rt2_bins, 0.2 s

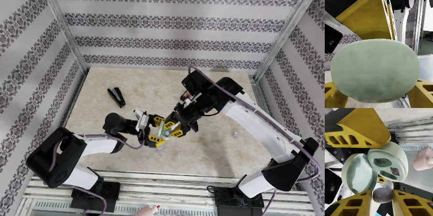R 158 3 299, -28 68 -68, -46 -72 -52, 20. L 170 20 257, -20 -97 12, -98 20 -1, 58. Camera -122 17 837, 57 2 -82, 5 -100 1

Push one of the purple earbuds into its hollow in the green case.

0 128 129 125 128 128 128 208 128 128 128 128 128 128 116
